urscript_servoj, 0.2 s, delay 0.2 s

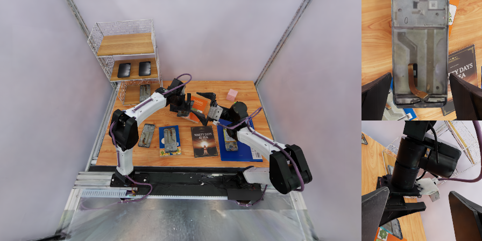R joints 22 77 40 51 -53 -38, 316 -50 309, 24 96 15, 60 -27 75, 84. L joints -34 114 98 -41 3 -28, 390 11 139, 41 -36 -84, -19 -93 31, 76. Camera -114 11 864, 51 2 -86, 2 -100 -1
servoj([0.3867, 1.3457, 0.6943, 0.8879, -0.9239, -0.6594]) # right
rq_move(1) # right
servoj([-0.5901, 1.9955, 1.7160, -0.7234, 0.0593, -0.4835]) # left
rq_move(25) # left

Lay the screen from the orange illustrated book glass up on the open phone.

servoj([0.4217, 1.3923, 0.6478, 0.9310, -0.8774, -0.6607]) # right
rq_move(0) # right
servoj([-0.4069, 1.8814, 1.8031, -1.0050, 0.5025, -0.5550]) # left
rq_move(68) # left
